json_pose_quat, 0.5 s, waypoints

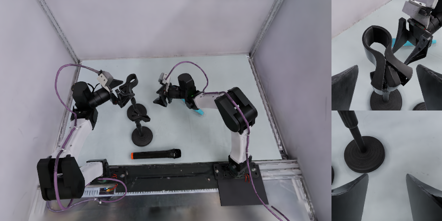R 374 53 109, 27 92 -27, 96 -29 -2, 58. L 328 180 253, 61 -79 -7, -79 -61 1, 85. Camera -181 15 937, 49 -1 -87, -4 -100 -1
{"right": {"position": [0.374, 0.053, 0.109], "rotation": [0.368, -0.643, -0.470, -0.480], "gripper": 0.058}, "left": {"position": [0.328, 0.180, 0.253], "rotation": [0.305, 0.658, -0.317, 0.611], "gripper": 0.085}}

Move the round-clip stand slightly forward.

{"right": {"position": [0.336, 0.081, 0.054], "rotation": [0.481, -0.523, -0.502, -0.493]}, "left": {"gripper": 0.086}}
